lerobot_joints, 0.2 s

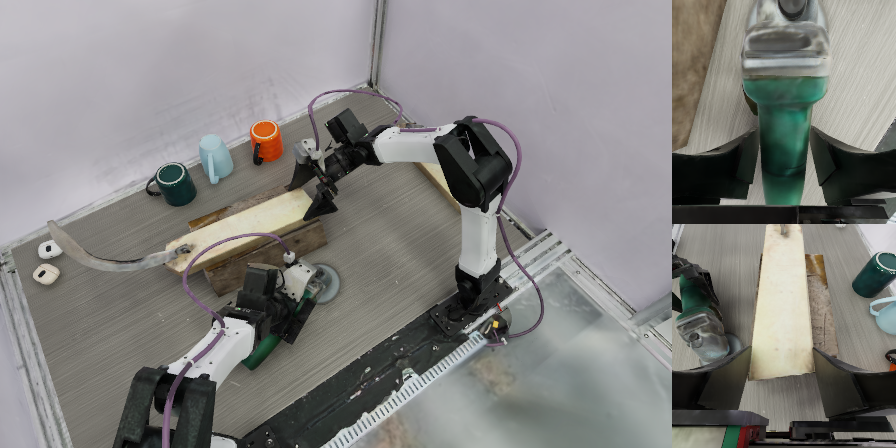R joints 10 107 70 -15 -63 -49, 386 -91 138, 11 93 -34, 99 -11 2, 84. L joints -45 83 37 -9 12 20, 200 65 42, 23 -55 -80, -93 -36 -2, 63. Camera -163 177 969, 45 -31 -84, -56 -83 0
{"right_j1.pos": 10.4, "right_j2.pos": 106.7, "right_j3.pos": 69.8, "right_j4.pos": -14.7, "right_j5.pos": -63.2, "right_j6.pos": -49.3, "right_grip.pos": 95, "left_j1.pos": -45.2, "left_j2.pos": 83.1, "left_j3.pos": 36.9, "left_j4.pos": -9.5, "left_j5.pos": 12.2, "left_j6.pos": 19.6, "left_grip.pos": 71}

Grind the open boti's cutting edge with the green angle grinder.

{"right_j1.pos": 10.1, "right_j2.pos": 106.7, "right_j3.pos": 69.9, "right_j4.pos": -15.0, "right_j5.pos": -63.0, "right_j6.pos": -49.5, "right_grip.pos": 70, "left_j1.pos": -45.2, "left_j2.pos": 85.1, "left_j3.pos": 35.1, "left_j4.pos": -8.9, "left_j5.pos": 20.3, "left_j6.pos": 20.4, "left_grip.pos": 24}
